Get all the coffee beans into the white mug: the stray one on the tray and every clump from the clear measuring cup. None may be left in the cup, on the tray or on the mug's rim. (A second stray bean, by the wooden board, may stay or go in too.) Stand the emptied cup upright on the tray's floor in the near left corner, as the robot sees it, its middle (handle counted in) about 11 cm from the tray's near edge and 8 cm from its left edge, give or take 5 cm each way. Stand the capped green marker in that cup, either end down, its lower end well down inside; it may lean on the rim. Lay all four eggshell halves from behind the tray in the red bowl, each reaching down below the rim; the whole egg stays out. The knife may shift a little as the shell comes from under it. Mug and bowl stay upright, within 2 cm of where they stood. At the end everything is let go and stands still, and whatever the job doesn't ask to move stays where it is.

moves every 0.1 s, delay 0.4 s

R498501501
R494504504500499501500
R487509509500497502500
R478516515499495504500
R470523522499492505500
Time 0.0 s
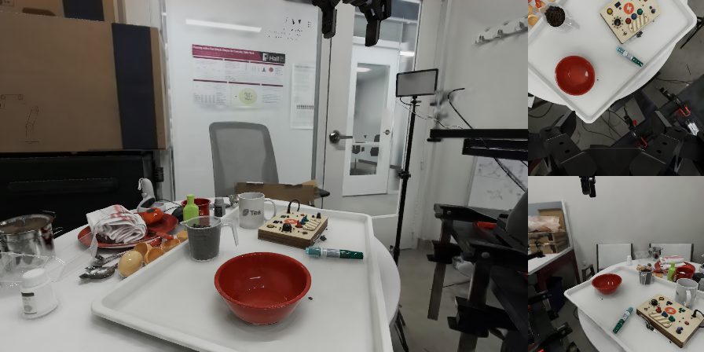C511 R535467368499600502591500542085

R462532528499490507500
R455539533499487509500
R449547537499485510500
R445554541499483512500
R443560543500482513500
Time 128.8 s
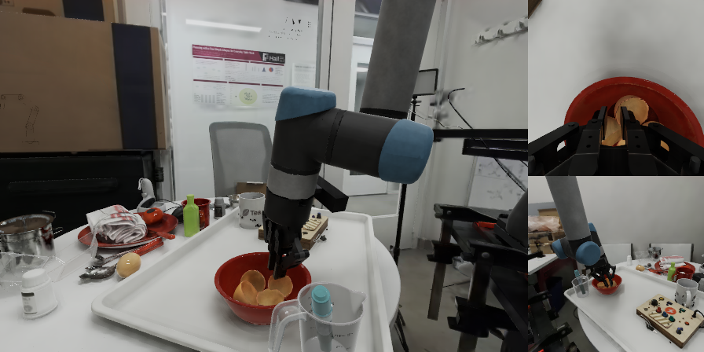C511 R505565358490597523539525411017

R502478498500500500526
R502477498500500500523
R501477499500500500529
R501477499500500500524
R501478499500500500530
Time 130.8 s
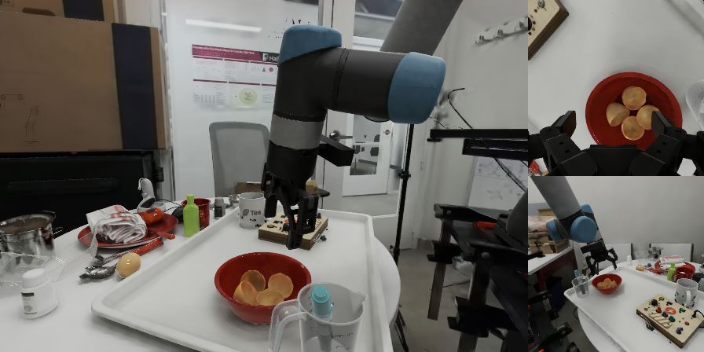C511 R506547358490597523539525411085

hold
hold
hold
hold
hold
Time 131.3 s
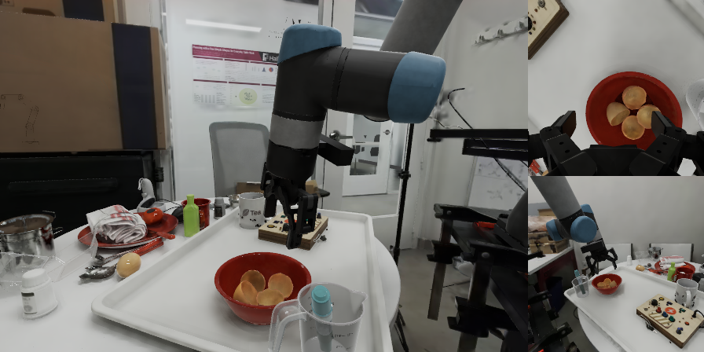C511 R506547358490597523539525411085

hold
hold
hold
hold
hold
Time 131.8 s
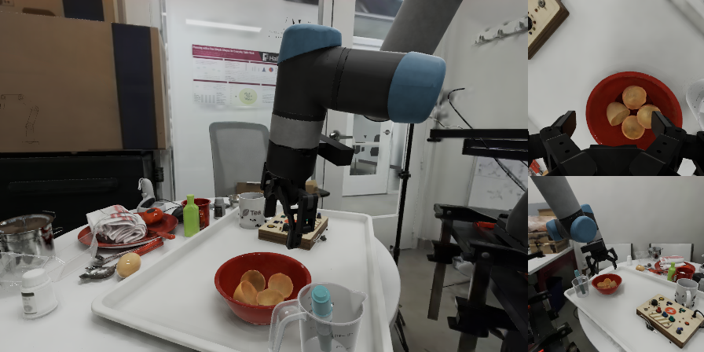C511 R506547358490597523539525411085

done
